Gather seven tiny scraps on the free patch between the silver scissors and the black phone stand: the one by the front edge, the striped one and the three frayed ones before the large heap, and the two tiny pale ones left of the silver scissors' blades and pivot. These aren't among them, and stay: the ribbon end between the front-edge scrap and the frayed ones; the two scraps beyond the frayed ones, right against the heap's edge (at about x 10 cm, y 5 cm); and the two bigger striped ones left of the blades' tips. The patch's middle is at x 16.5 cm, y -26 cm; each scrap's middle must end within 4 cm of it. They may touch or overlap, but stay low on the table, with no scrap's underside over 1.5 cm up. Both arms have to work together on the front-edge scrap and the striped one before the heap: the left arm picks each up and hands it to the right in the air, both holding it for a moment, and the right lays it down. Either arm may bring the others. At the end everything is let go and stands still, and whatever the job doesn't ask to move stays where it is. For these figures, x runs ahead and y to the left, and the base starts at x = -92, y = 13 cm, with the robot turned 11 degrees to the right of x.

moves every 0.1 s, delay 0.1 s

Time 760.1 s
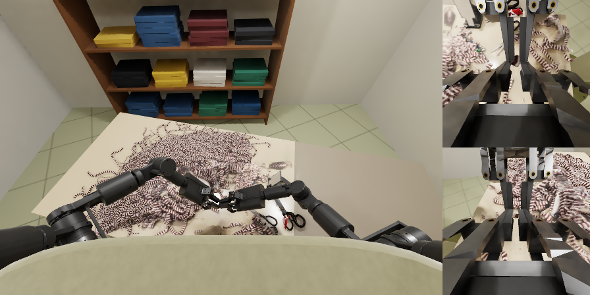C550 R496706337421561509512501599008e591627270 L493709338560580493487501401016e403617290 E500550

hold
hold
hold
hold
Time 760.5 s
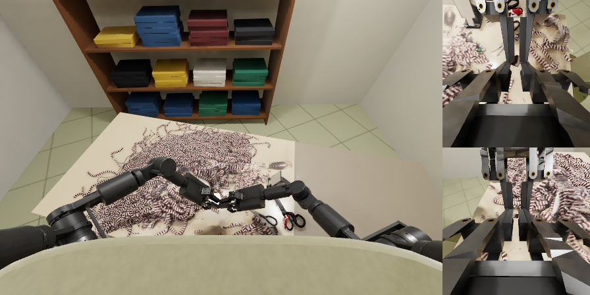C550 R496706337421561509512501599008e591627270 L493709338560580493487501401016e403617290 E500550

hold
L500500500500500500515
L500500500500500500515
L500500500500500500512
hold
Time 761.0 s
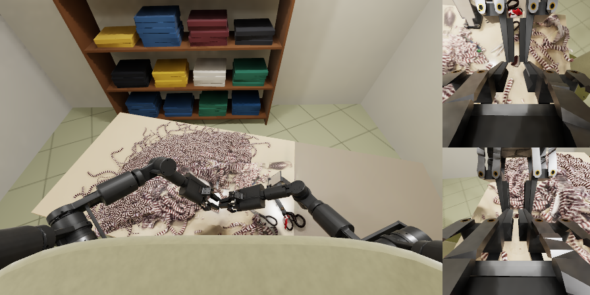C550 R496706337421561509512501599008e591627270 L493709338560580493487501401027e403617290 E500550

hold
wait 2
R505503501 L495501500
R511505502500502500500 L490502500
R513506502 L487502500
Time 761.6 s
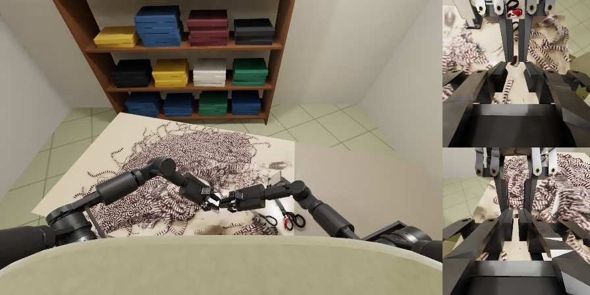C550 R497707338421561510512500599008e592627270 L492708338560580493487501401029e403617289 E500550

R509505500500502500500 L492502500
R508505503499503500500 L494504497500499502500
R510506506499505499500 L494505494500498504500
R511507507500505499500 L494506493500498505500
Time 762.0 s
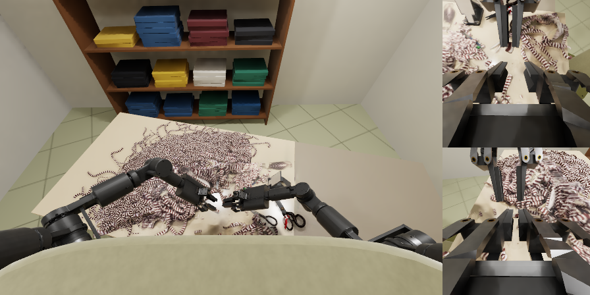C550 R501708340422561513517501599008e594628268 L489709337559580493489500401029e400618288 E500550

R509507505500504499500 L495506494500498504500
R509506506499505499500 L495506493500498504500
R510507507500505499500 L494507491500497504500
R511507507500505499500 L494507491500497505500
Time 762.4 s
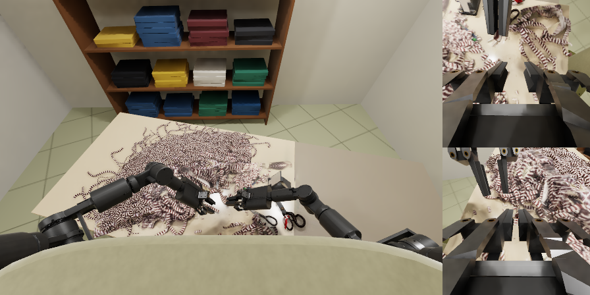C550 R505711342424562518524501597008e595629267 L487711334554584495493499400029e398620286 E500550

R510506505500504500500 L494506492500498504500
R510507506500504500500 L495506492500498504500
R511507507499505499500 L494508491499498505500e504509488
R511507507499505499500 L494507491500498505500e506510487
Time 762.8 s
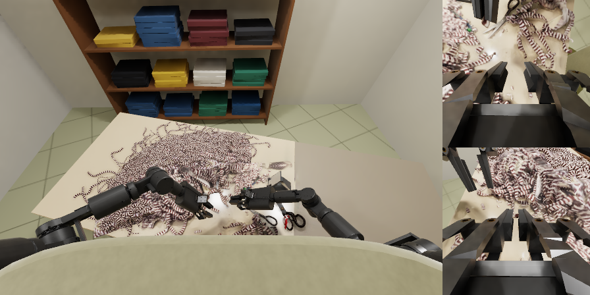C550 R509713345425563523530501595008e596630265 L484714331548587497497498400029e397622283 E500550

R509506506500504499500 L496506492500497504500
R509506506500505500500 L495506492500498504500
R511507506500505500500 L494507492499498504500
R511507506499505499500 L495507491499497504500
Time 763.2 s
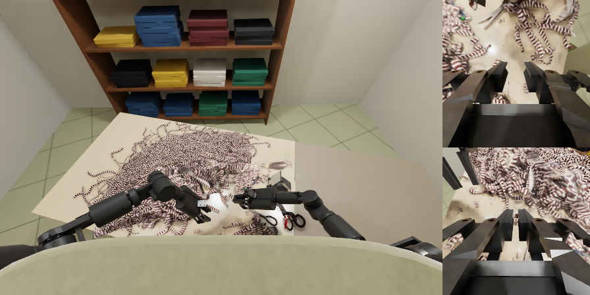C550 R514716348428563528537501593008e596631264 L482716328543590498501497400029e398625278 E500550

R509506506499504499500 L496506492500497504500e506508488
R510506506500504499500 L495506492500498504500e508509486
R511507507500505499500 L495507491500498504500
R511508506500505499500 L495507491500497505500
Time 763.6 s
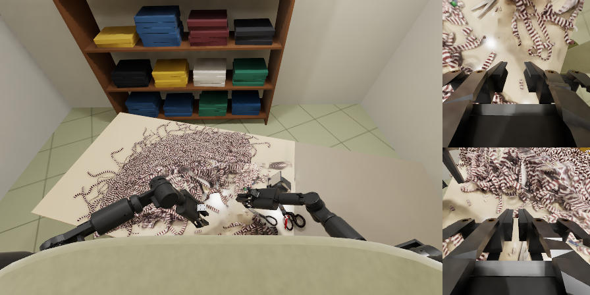C550 R518718351431565532543501590008e597631263 L480719324538593499505497400029e400628274 E500550

R509506506500504500500 L495506492499497504500
R509506505499504500500 L495506492499498504500
R511507506499505499500 L495506492500498505500
R511507507500506499500 L495506491500498505500e509507487
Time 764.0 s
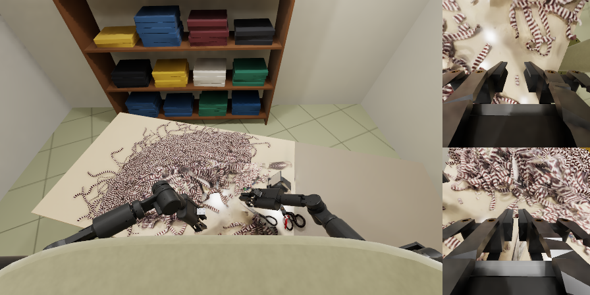C550 R522721353433565536549501587008e597631262 L478722321531595500510497401029e401629272 E500550

R509506506500505499500 L495506492500498504500e509507487
R510506505499504499500 L496506492500497503496
R511507507499504499500 L495507492500497504500
R511507507500505500500 L494507491499497505500
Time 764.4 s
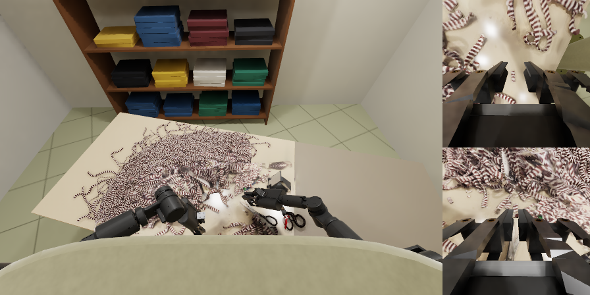C550 R527724356437567540555502583008e597632261 L476724318526597501514497401027e404631268 E500550

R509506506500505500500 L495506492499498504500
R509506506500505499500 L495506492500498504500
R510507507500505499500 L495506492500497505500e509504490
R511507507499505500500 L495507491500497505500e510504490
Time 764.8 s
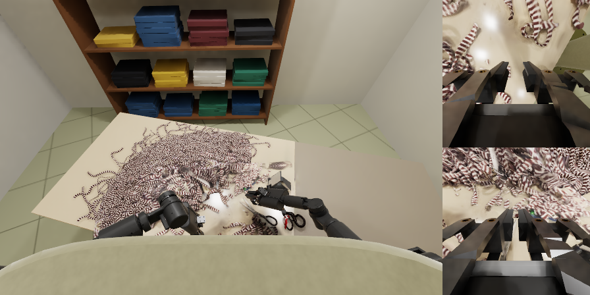C550 R531726359441567545561500579008e596632261 L474726314519598501518498402025e406632265 E500550

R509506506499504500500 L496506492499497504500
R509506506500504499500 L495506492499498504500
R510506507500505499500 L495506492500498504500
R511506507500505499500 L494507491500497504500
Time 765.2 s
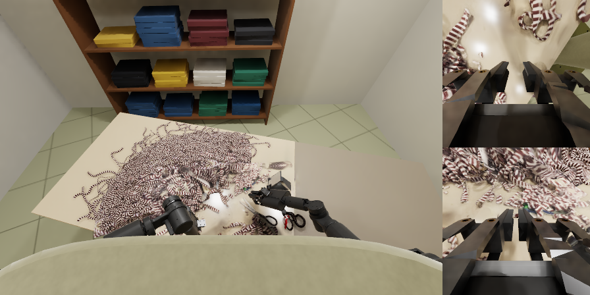C550 R536729361445568548566501575008e595632262 L472728311513599501522498403025e409633263 E500550

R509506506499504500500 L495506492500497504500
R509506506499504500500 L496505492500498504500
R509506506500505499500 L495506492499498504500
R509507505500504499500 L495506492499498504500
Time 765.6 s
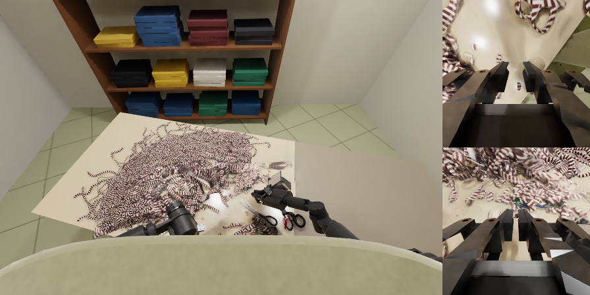C550 R540732364449569551571501571008e594631263 L470731307507600501526499404025e411634261 E500550

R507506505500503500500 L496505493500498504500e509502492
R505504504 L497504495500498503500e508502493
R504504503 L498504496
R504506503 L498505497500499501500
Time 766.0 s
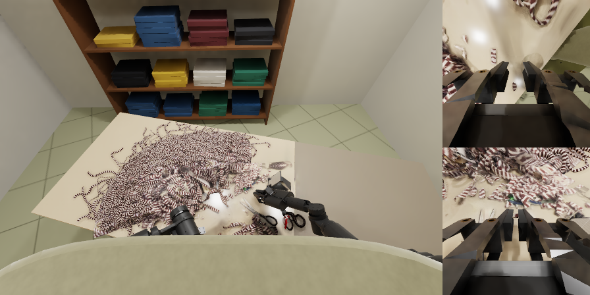C550 R543734365451569553573500568008e592631265 L468733305503600501529500404025e414634259 E500550

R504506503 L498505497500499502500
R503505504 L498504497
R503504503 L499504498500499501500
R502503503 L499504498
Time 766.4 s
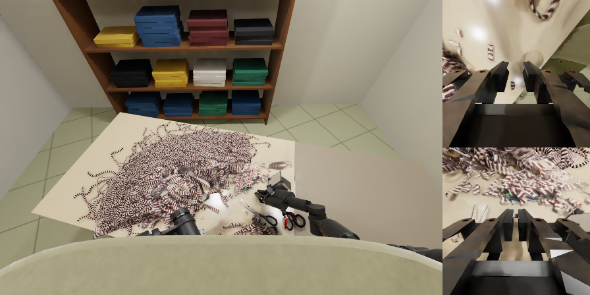C550 R545737366451570553573500568008e591629269 L467734304500600500531500405025e414634258 E500550

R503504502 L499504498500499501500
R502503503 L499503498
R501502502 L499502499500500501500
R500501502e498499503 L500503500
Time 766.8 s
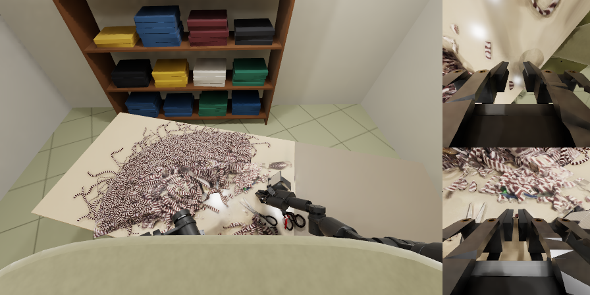C550 R546739367451570553573500568008e589626273 L466736303499600500532501405025e415634258 E500550

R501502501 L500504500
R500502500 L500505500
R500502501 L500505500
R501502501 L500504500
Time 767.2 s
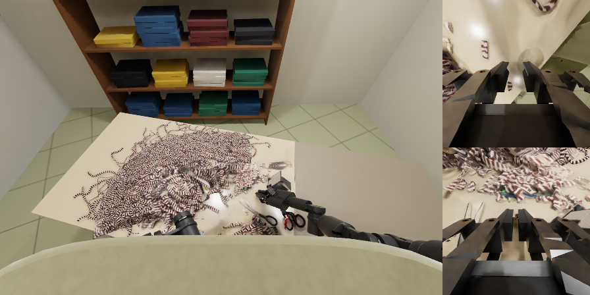C550 R546739367451570553573500568008e589625276 L466738302498600500531500405025e416634258 E500550

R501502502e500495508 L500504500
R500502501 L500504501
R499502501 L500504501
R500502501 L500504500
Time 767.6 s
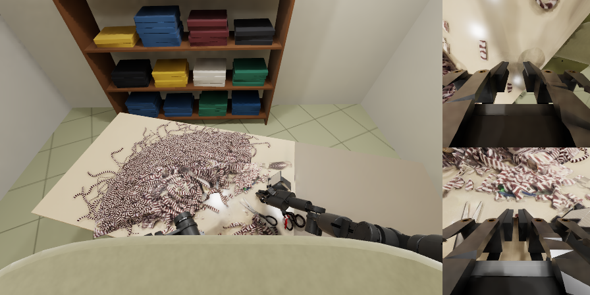C550 R547740367451569553574500567008e588623280 L466739302498600500531501405025e416634258 E500550

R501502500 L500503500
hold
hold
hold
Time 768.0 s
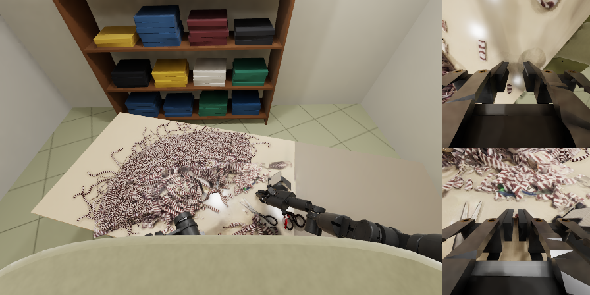C550 R547740367451569553574501567008e589622281 L466739302498600500531501405025e416634258 E500550

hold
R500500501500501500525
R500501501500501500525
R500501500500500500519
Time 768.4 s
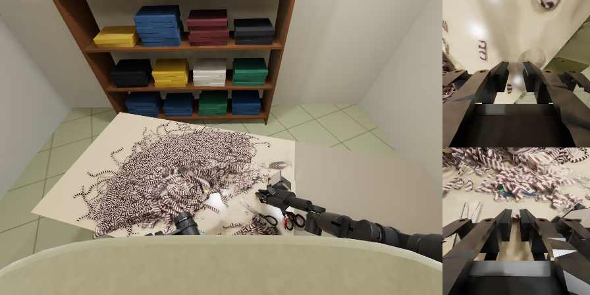C550 R546740368451569553574500567020e588622281 L466739302498600500531501405025e416634258 E500550

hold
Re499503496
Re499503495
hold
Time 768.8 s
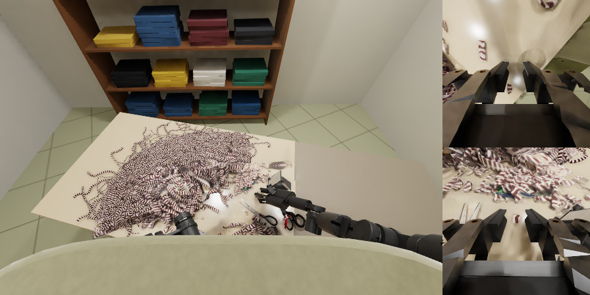C550 R547739368452569554574500567031e588623280 L466739302498600500531501405025e416634258 E500550

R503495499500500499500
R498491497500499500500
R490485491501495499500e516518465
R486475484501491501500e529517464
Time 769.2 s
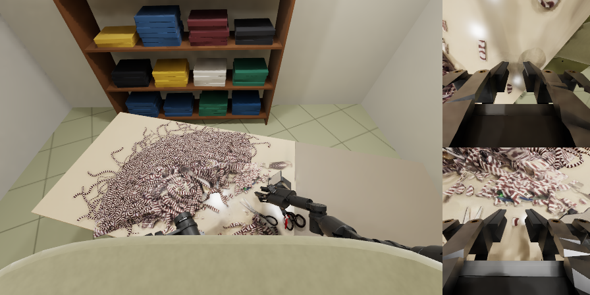C550 R546736368451569553574501567031e590628271 L466739302498600500531501405025e416634258 E500550

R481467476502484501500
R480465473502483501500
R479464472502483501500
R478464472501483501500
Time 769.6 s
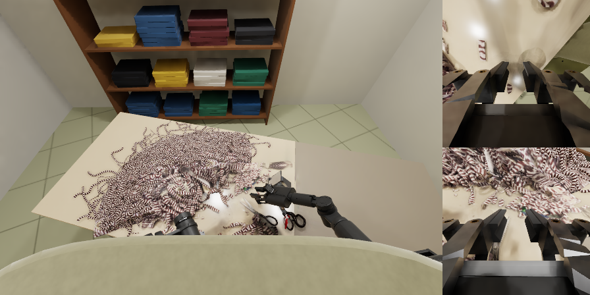C550 R536721359438566543559502581031e601632260 L466739302498600500531501405025e416634258 E500550

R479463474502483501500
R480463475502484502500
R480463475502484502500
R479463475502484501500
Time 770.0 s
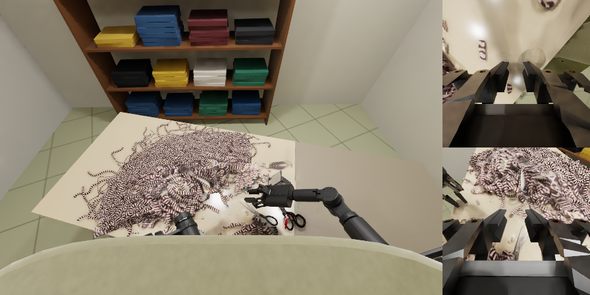C550 R526706346427563527536502593031e609632258 L466739302498600500531501405025e416634258 E500550

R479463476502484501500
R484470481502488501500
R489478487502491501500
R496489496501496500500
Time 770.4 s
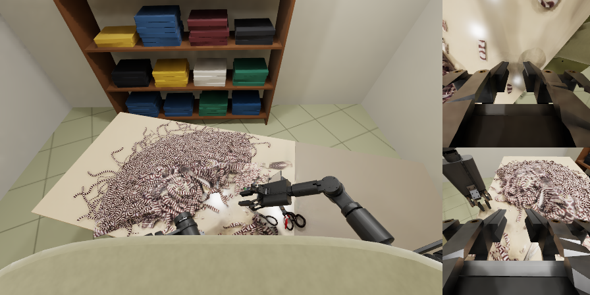C550 R517691336421560512516501599031e612630261 L466739302498600500531501405025e416634258 E500550

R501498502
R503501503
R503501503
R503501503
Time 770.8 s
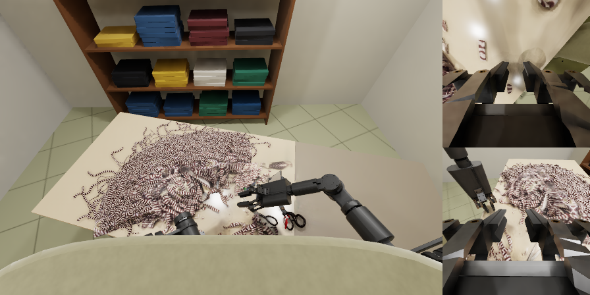C550 R516689335420559510513501599031e612630262 L466739302498600500531501405025e416634258 E500550

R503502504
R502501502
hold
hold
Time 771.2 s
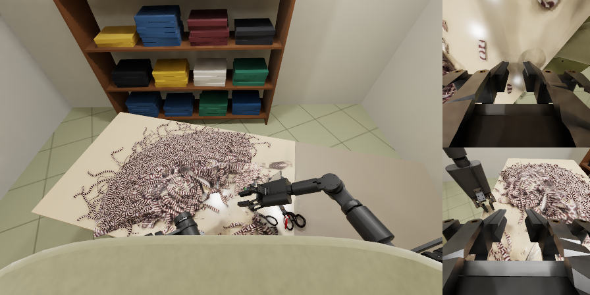C550 R516689335420559510513500599031e612630262 L466739302498600500531501405025e416634258 E500550

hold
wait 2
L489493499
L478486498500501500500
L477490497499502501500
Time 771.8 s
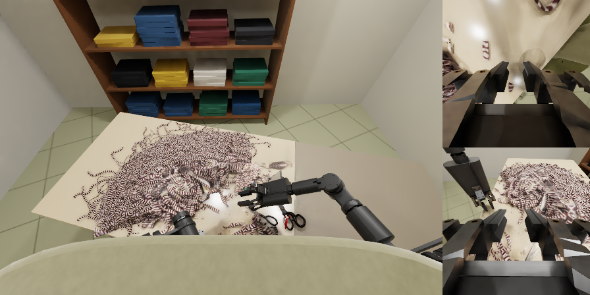C550 R516689335420560511513500599031e612630262 L465737303499600501531501405025e414634257 E500550

L484494497
L488495498
L489496499500501500500
L491498499
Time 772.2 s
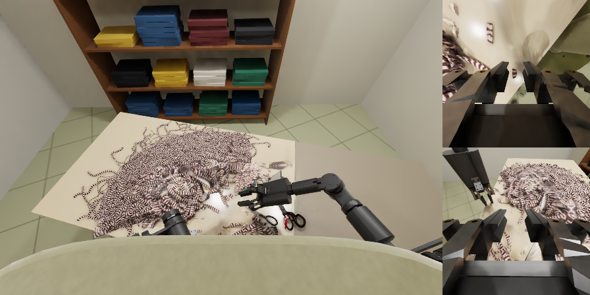C550 R516689335420560511513500599031e612630262 L458734302498600500530501405025e408635255 E500550

L492500499e497502492
L492502499500501500500e498502492
L492503498
L493503499500501500500
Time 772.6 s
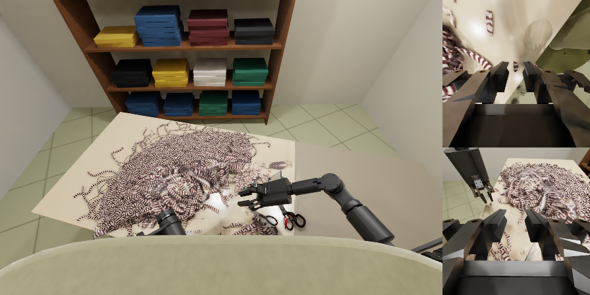C550 R516689335420560511513500599031e612630262 L454734301498600500529500404025e405636253 E500550

L493503499
L494503499
L495503499500501500500
L496502500
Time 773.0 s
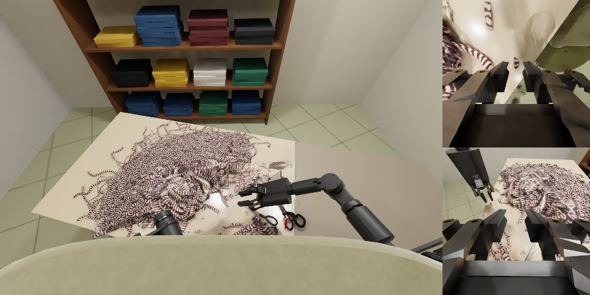C550 R516689335420560511513500599031e612630262 L451735301498600500528501404025e404636253 E500550

L498502500
L500504500
L500505500
L499504500
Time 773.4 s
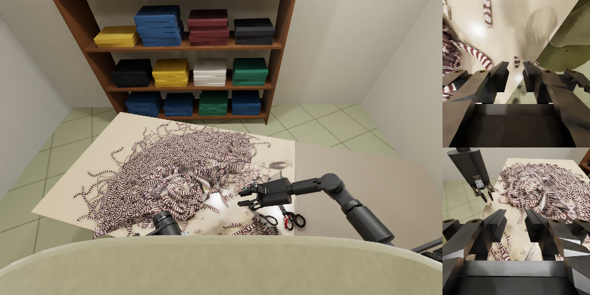C550 R516689335420560511513500599031e612630262 L451736301498600500527501404025e403636253 E500550

L499504499
L500505499
L500505500
L499504500
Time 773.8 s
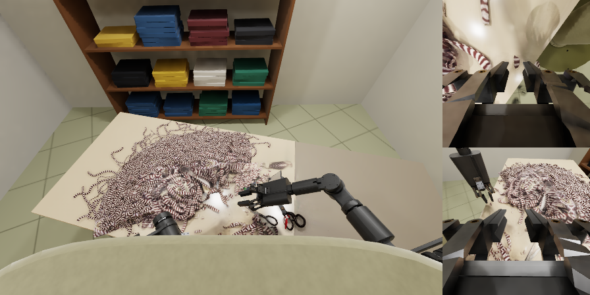C550 R516689335420560511513500599031e612630262 L450737301498600500527501404025e403636253 E500550

L499504500
L500505500
L500505500
L500503500
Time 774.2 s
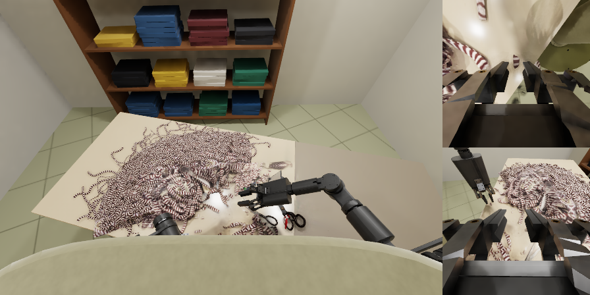C550 R516689335420560511513500599031e612630262 L450739301498600500527500404025e403636252 E500550

hold
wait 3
L499501500
L497503500
L497504500
